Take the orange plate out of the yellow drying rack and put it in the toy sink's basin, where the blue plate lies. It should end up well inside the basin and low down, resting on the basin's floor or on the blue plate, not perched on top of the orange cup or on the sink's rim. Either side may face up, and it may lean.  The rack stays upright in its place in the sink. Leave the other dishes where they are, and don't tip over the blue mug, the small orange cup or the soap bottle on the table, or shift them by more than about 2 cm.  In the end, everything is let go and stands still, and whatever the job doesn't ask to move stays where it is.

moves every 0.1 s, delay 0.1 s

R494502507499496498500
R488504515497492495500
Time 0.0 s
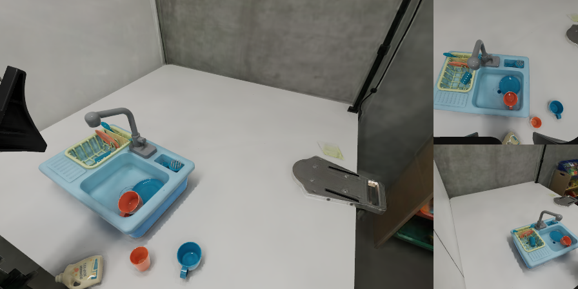C540 R428558316531571563590500456074

R477508529495485491500
R470514540492479487500
R467521551489475482495
R467526555487472479495
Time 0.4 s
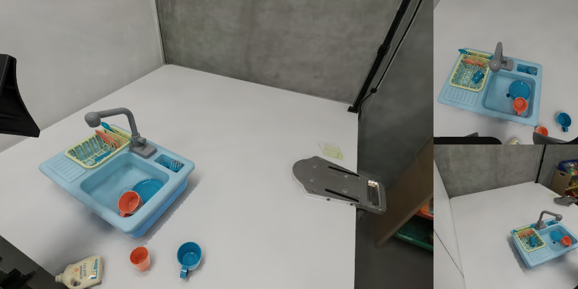C540 R418559325525571566596493472073

R470527559487470476494
R473527560488468475500
R479529562488467474500
R482533563488465473500
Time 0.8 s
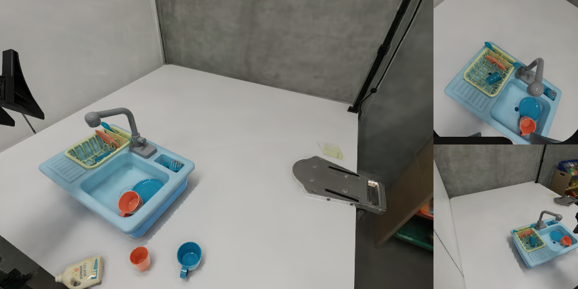C540 R406567343517574565596473506066

R495540562487465473495
R505546559487464473495
R515553555487466475494
R519557553488467478500
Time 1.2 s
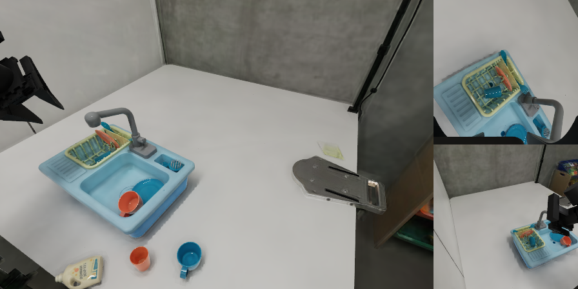C540 R403577363514578561580454540058

R517556547490472482500
R516554543491476486500
R512547534493482490500
R506542529495485493500
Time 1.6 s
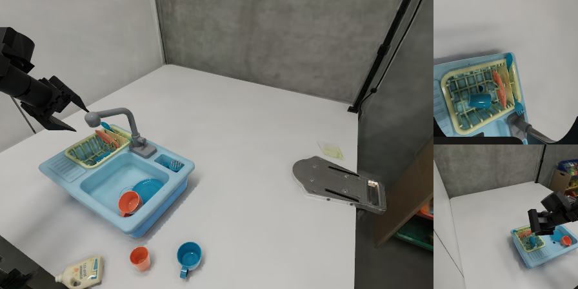C540 R409592377513581557559447561058

R503534519496489496500
R501530513496492497500
R501524507497494499500
R501521503497496500500
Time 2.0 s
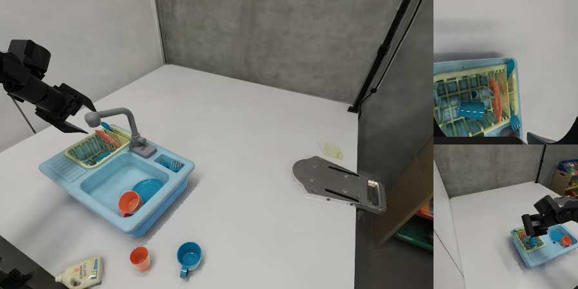C540 R410598384512581557550445567058

R501520501497497500500
R501520499496497500500
R500520499496498500500
R500521498496498500500
